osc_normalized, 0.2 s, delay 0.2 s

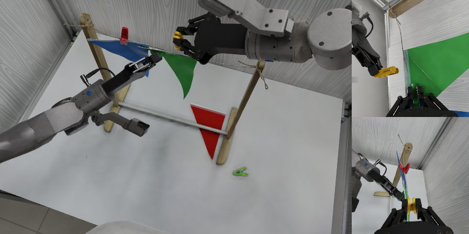R 457 121 499, 14 89 -44, 94 1 33, 15. L 462 175 407, 65 -67 35, 51 5 -86, 9. Camera 134 23 897, 38 13 -92, 31 -95 0

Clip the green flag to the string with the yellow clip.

[-0.044, 0.044, -0.021, -0.006, -0.097, -0.009, 0.70, 0.000, 0.000, -0.001, 0.002, 0.000, 0.000, 1.00]
